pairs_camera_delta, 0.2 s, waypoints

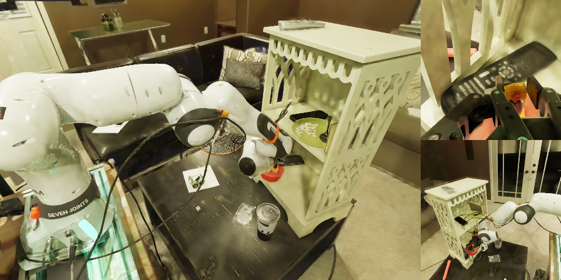R 319 93 1108, 54 0 84, 83 18 -53, 29. Camera 895, -4 -81 -58

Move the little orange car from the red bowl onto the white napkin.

position x=-32 y=-16 z=-61 rotation rx=-0.3 ry=+0.1 rz=-0.1 grip=-29
